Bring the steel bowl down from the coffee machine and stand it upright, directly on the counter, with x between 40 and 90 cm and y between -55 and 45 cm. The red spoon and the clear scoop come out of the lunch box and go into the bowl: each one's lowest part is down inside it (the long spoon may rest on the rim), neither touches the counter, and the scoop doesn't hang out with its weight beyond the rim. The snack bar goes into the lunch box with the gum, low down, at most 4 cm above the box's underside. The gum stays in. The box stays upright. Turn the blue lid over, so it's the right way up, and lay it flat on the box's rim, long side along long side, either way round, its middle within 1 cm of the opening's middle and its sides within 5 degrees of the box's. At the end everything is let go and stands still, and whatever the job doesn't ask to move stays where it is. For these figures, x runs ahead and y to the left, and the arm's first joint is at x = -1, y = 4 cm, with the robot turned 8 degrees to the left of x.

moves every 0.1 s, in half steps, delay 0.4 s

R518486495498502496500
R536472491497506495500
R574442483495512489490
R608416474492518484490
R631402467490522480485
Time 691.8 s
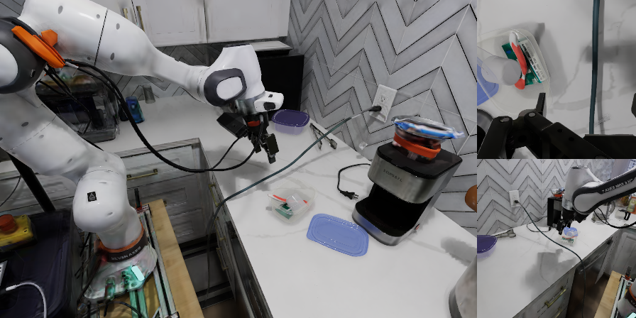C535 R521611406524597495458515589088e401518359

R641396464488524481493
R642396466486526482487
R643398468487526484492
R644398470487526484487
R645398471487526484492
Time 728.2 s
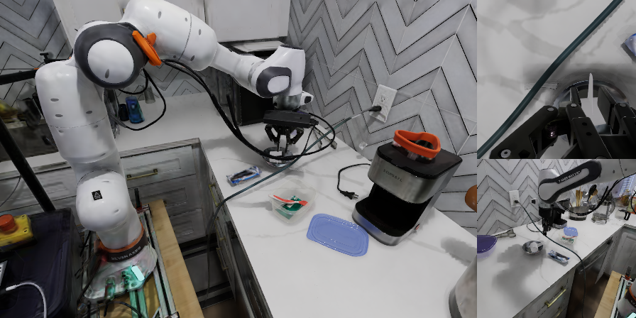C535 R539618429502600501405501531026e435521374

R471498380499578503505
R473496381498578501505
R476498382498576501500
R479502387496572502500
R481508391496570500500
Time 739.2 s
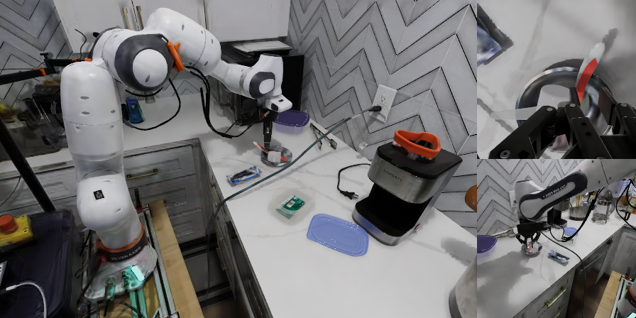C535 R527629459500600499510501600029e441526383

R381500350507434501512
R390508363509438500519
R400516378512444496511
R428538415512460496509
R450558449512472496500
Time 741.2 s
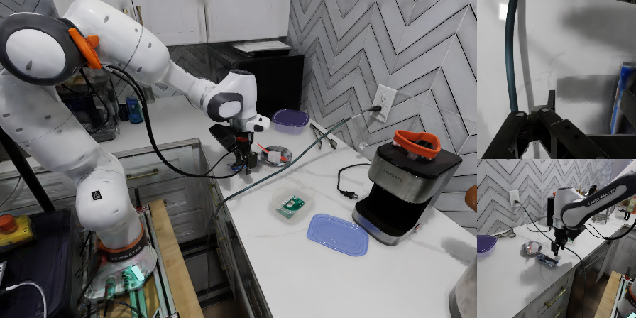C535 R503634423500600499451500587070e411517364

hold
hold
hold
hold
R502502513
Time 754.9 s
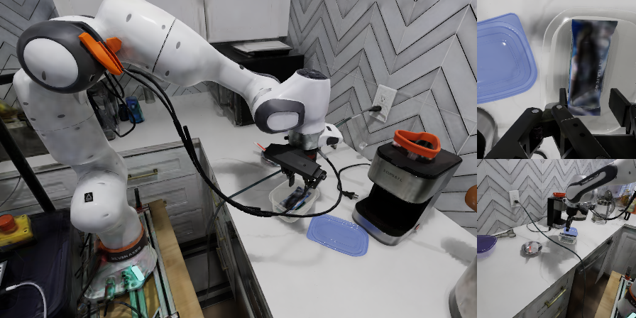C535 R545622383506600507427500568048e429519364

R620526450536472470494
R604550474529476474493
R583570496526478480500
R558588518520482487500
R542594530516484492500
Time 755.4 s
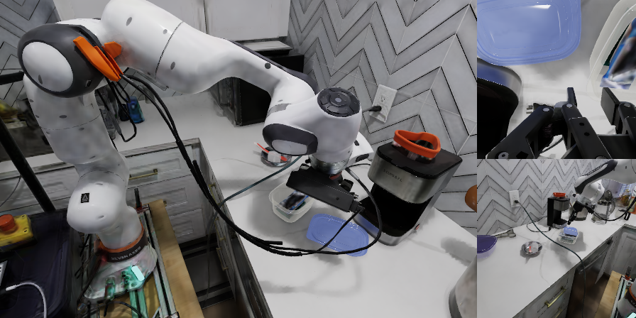C535 R561618373520591536417496555031e434521362

R531582529509490495500
R526568525504492498500
R522544513
R521526505
R517514498
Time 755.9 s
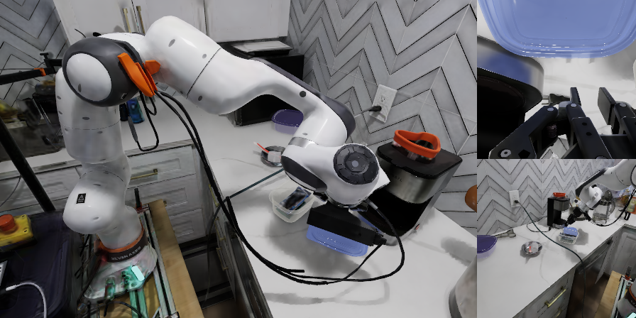C535 R572630373527581552411500546026e448526363

R515510495
R511510495
R507510496
R504508500
R501504502
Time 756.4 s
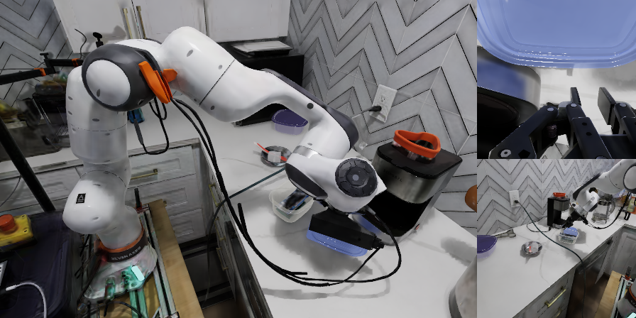C535 R573635376526580554410500543026e453528363

hold
hold
hold
hold
R502506508500504500500
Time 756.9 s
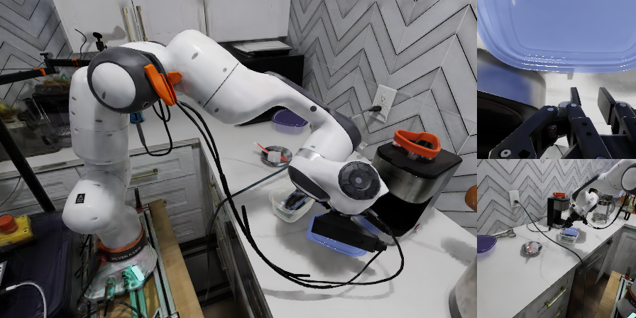C535 R575637376526580554410500543026e455529363

R506514517
R505522518
R500528513
R498528505
R496524502
R496518497
R493514495
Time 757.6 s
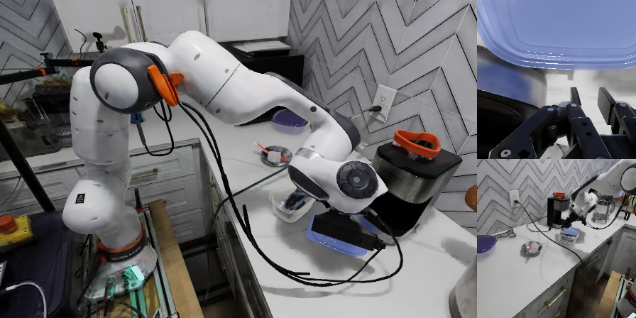C535 R576638377527580553410501544026e455530364

R487508484496500502500
R480506474495500503500
R468506458488500506500
R456506448480500510500
R456504457483500511500
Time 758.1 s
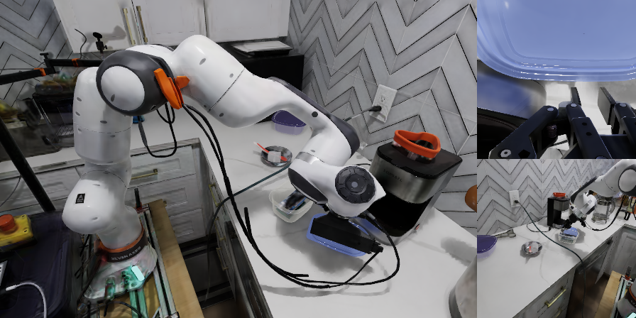C535 R576641377527580553411500545026e457531364

R452498464484502513500
R451496469484502513500
R452496471484502513500
R455496478485502510500
R459496481487504509500
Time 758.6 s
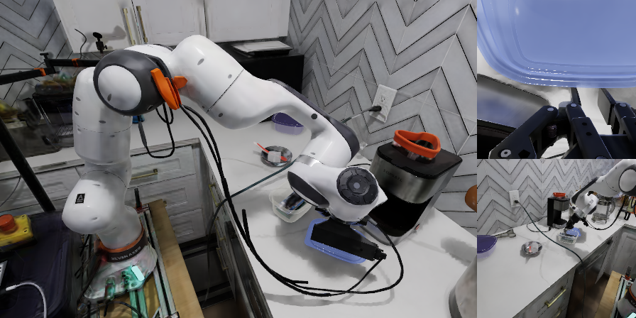C535 R574643371525584548410501544026e456530364

R460496482487504509500
R460496482489504510500
R461496481489504510500
R466496486490504507500
R467496488490502507500
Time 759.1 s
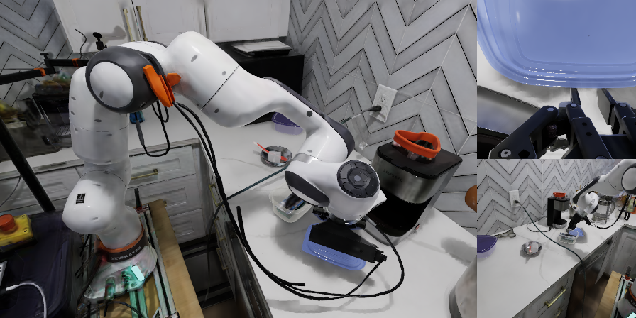C535 R571643366522588542410501544026e454529363

R467496488490502507500
R469496491492504506500
R472496494494504505500
R473496496496504506500
R473496496496504506500
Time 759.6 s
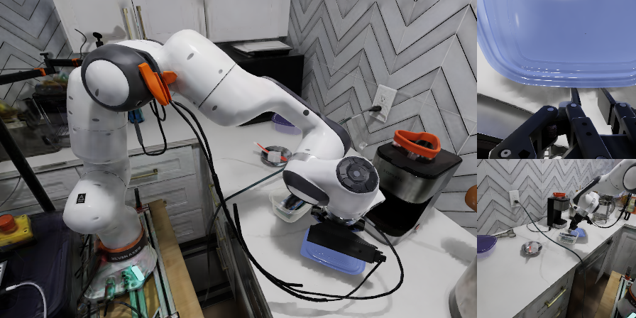C535 R569643364520590539410501544026e453528363

R476496497496504506500
R474496497496504506500
R478494500
R482494500
R491496500
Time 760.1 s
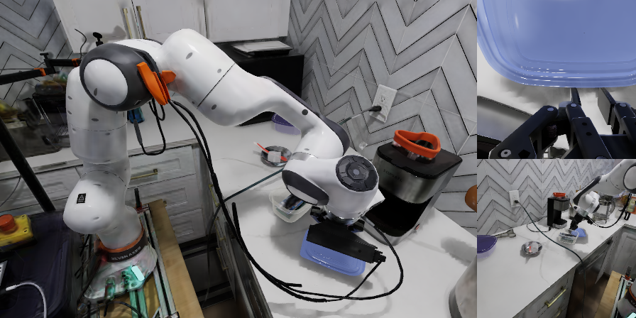C535 R568643363519591537410501544026e453528363

R497498499
hold
R502502499
R502504499
R502504499
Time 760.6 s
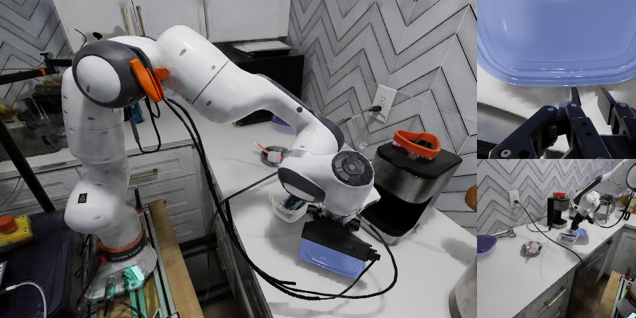C535 R565642363518592536411500545026e450527363

R504502500
R504502500
R504502500
R504502500
R504502500
R507496505
R510490511
R525486505499508498512
R538482499499518498512
R551486485501528497525
R559492475501534497516
R563502466502538499531
R565510460504540498522
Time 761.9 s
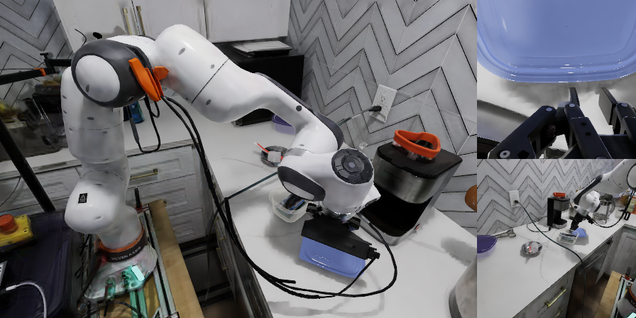C535 R565641363518592536412499547033e450527363

R567518455504542498529
R568520452504542495520
R553524467504530495513
R539526480503520496500
R527524491504510498500
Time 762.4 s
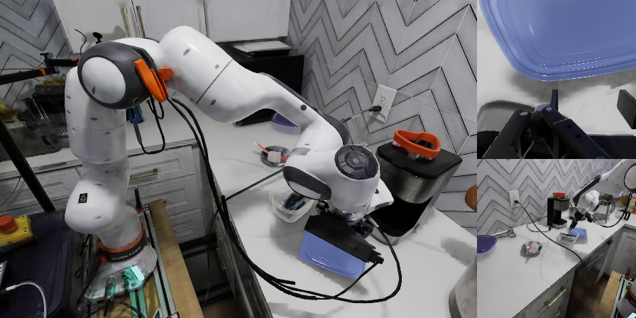C535 R573640358525592531423500564069e452528364

R521518496504506498500
R516512496503506496500
R512508494504504495500
R500506487502502499500
R488508481501498502500
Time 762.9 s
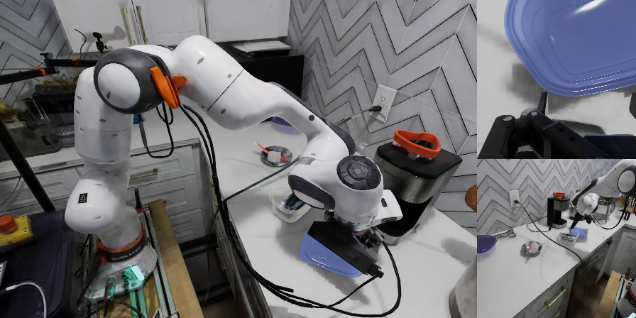C535 R578644353530592527432500574085e457531364

R468508472493492508500
R449510465488484513500
R434510462485478519500
R421508464484476522500
R417508464488476517500
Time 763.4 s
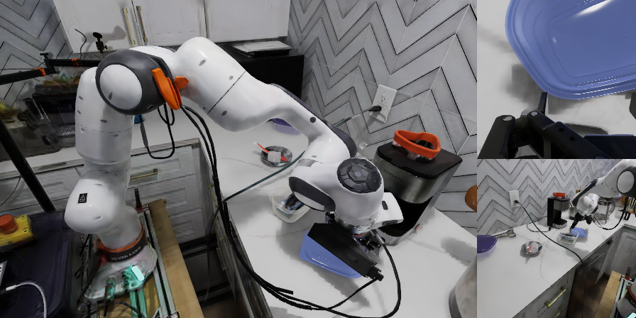C535 R578644352530592526433500574085e457531364

R415506465495478512500
R415506465500476509500
R413506461503474505500
R415506456503472505500
R417506455505472504500
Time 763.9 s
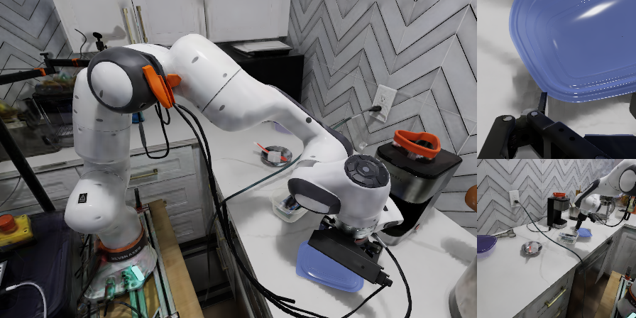C535 R571645344520596519425503566085e455530363

R418506454505472504500
R421506455504470503500
R423506454504470503500
R427504454504470503500
R428504451504472503500
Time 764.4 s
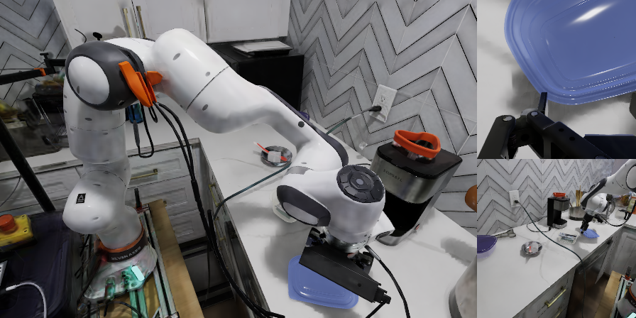C535 R560645336515597520417502555085e451527360

R433504451504472503500
R445504467504478503500
R452504471504480503500
R457504477504480503500
R459504476503482501500
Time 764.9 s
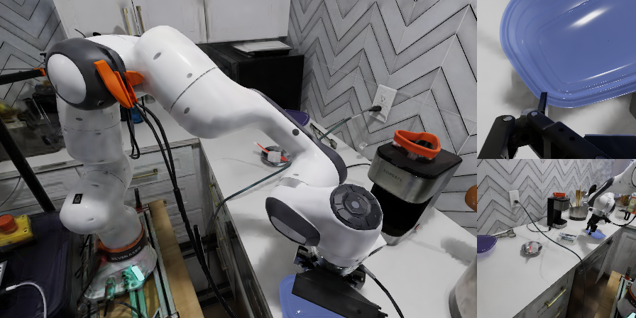C535 R550645325511597522409501542085e447525357

R463504481505484502500
R466504481505486502500
R468504485505486502500
R470504486504488503500
R472504485504488503500
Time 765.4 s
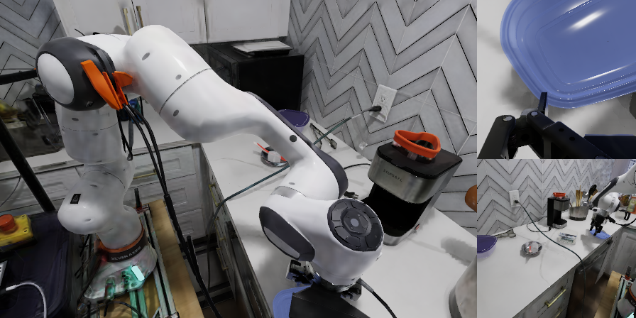C535 R545645319509597523406501533085e446525355

R475504490504490503500
R477504489504490503500
R477504489504490503500
R478504493504492503500
R481504494504492503500
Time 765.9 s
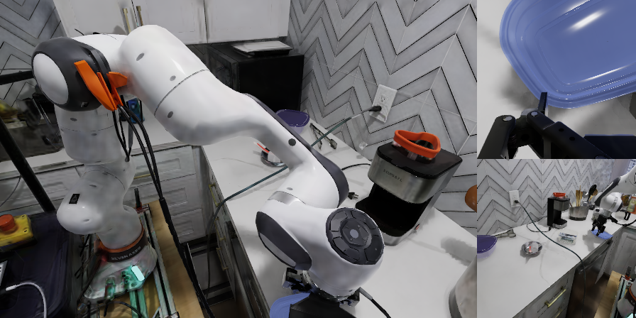C535 R542645316508597523404501529085e446525354

R483504497504494503500
R484504499504494500500
R484504499505494502500
R484504499505494502500
R487504500503496501500
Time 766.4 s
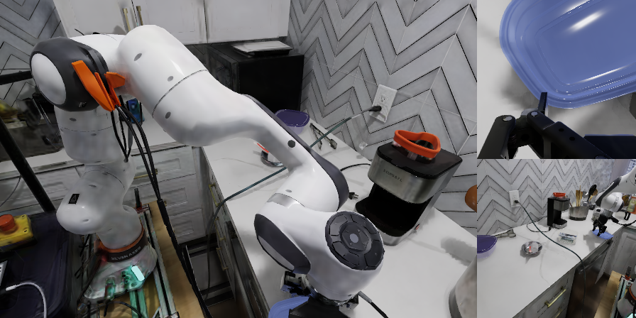C535 R541645314507597523404501527085e445525354

R492504502
R496506505
R496506506
R498504505
R498504505
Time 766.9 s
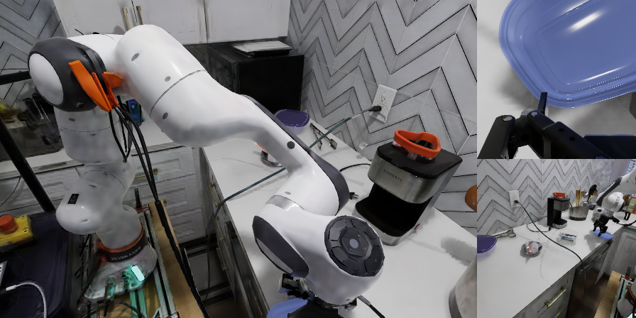C535 R539645314506597524403500525085e445525353

R498504505
R498504505
R498504505
R498504505
R498504505
R498504505
R497496504
R497486504
R495460498504504503500
R489434492506506504500
R481412476518524509490
R480394461528542511490
R475394446545568518479
R474402439559586524487
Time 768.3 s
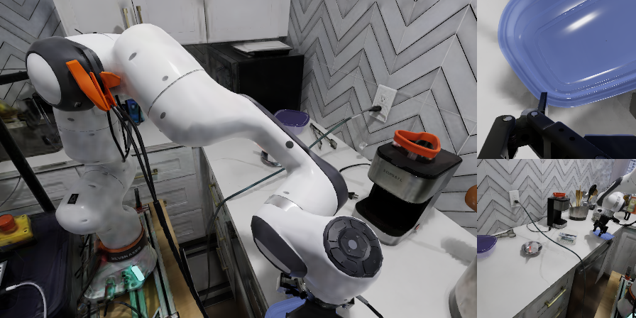C535 R538645315505596526403499524085e444524353

R472420436570598527473
R474440428575604529483
R477464424577606528471
R479478423576606526479
R480490425577604524488
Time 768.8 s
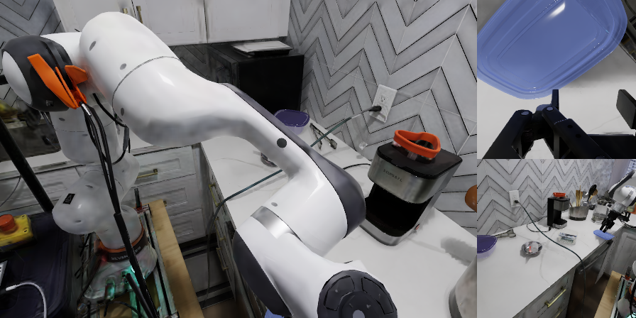C535 R528631310506587549416478550062e441524348

R479498428579604518500
R477506433578602512500
R476512436578602508500
R477518442575602502500
R479522446572602497500
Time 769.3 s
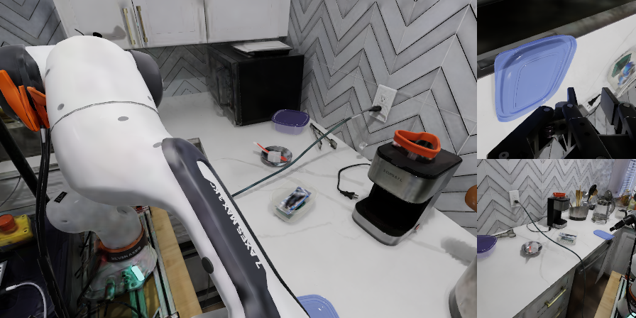C535 R519627298537558573464436568032e443527339

R484526450569602490500
R484532452564602485500
R489538456556596483500
R490542462549590482500
R496540471538572483500
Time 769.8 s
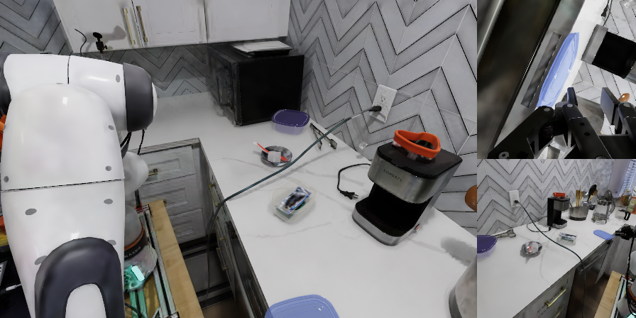C535 R513633289579525555502408540032e441529332

R498534474528556484500
R501520475514534488500
R502510472505520493500
R501500470500510496500
R502492470498508496500
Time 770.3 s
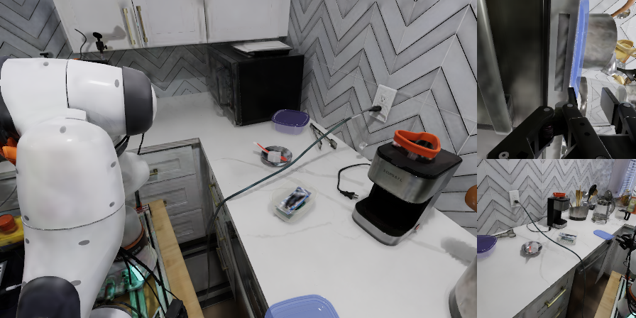C535 R511642286600504508504400505032e442530330

R503490471498506496500
R503490474498504496500
R503490476
R503492479
R504494482
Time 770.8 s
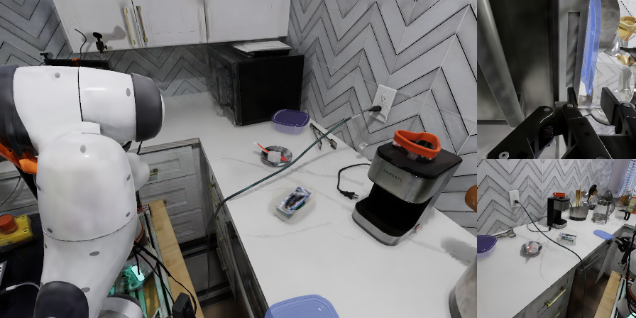C535 R510645285600502498502400499032e445532329

R505498488
R504500494
hold
hold
hold
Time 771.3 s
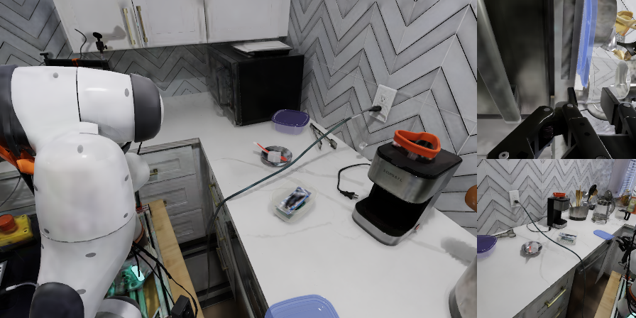C535 R510644283600500496500400500032e445532329

hold
hold
hold
hold
R515498499
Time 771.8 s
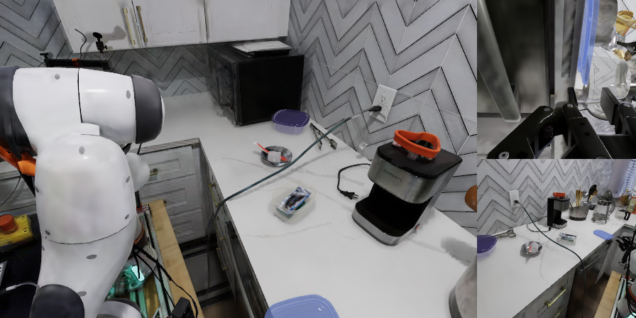C535 R511644282600500496500400500032e445532328

R529498494
R542500494
R550504497
R547508501
R540512500
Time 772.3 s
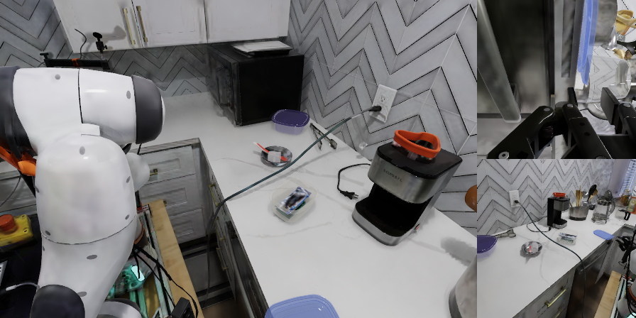C535 R511644282600500496500400500032e445532328

R524514499
R514512497498502505500
R505512497498502505500
R503512496498502505500
R504510498498502505468
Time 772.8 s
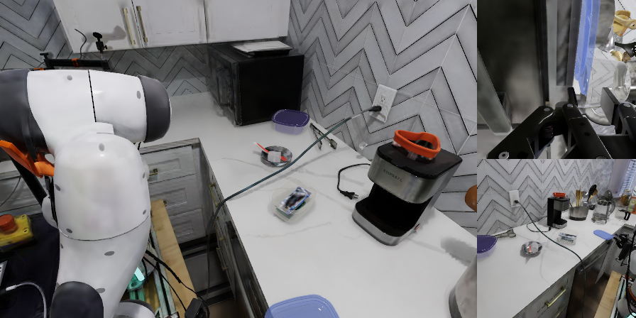C535 R518642282600498497498400500032e448533329

R504510498498502505468
R504508500500502504471
R503504501499500503480
R503500501499500503489
hold
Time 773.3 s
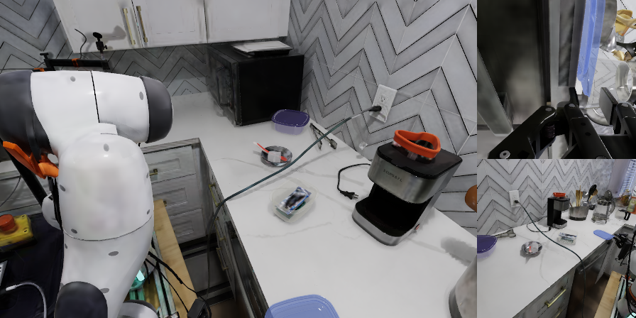C535 R519643281600498496498400500025e448533329

hold
R499494503
R499494503
R498494501
R498496501
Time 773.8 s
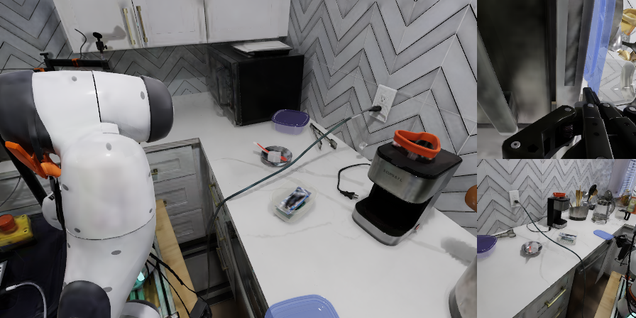C535 R520645281600500496500400500000e448533330

R497496504
R497498504
R497500504
R496500505
R497500504
hold
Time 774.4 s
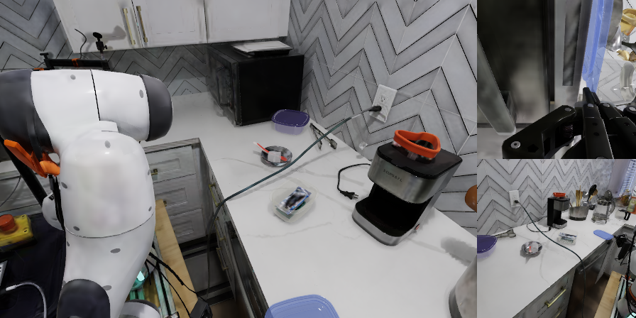C535 R520644281600500496500400500000e448533330

hold
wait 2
R500500500500500500522
R500500500500500500522
R500500500500500500519
R500500500500500500510
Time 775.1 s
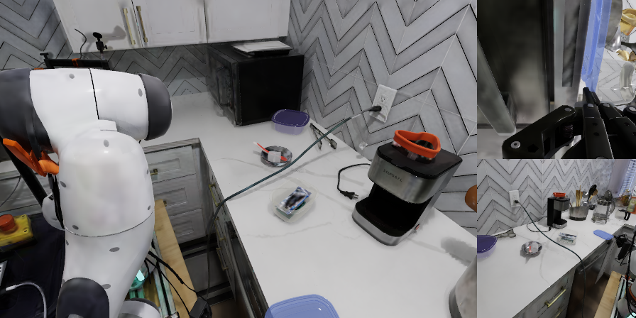C535 R520644281600500496500400500000e448532330

hold
hold
hold
hold
hold
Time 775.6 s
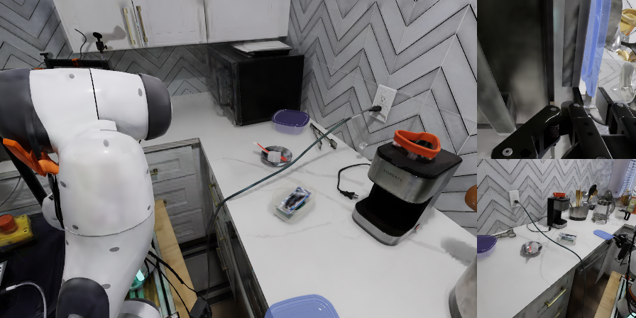C535 R520644281600500496500400500022e448532330

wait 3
R500500504
R498500510
R499500512
R499500512
R500500509
R500500504
hold
hold
R500500500497500499478
